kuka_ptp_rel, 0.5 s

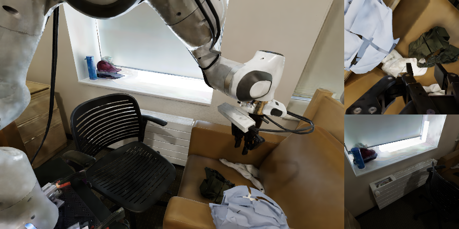R joints -43 34 15 -98 -9 133 4, 589 -344 128, 3 -1 -100, 50 87 0, 37. Camera 22 -429 526, 70 52 -48, 62 -78 7

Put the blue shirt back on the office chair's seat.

PTP_REL {A1 -6.68, A2 2.38, A3 -3.20, A4 -4.58, A5 0.90, A6 5.35, A7 -7.97}
GRIP(36.8)
